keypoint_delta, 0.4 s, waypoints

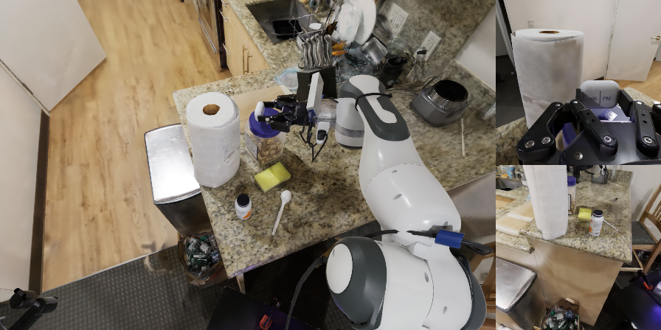R 46 592 569, -95 19 26, 26 -1 97, 58. Camera 804, 0 85 53, 100 0 0

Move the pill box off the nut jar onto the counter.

R499515494511501546493503468
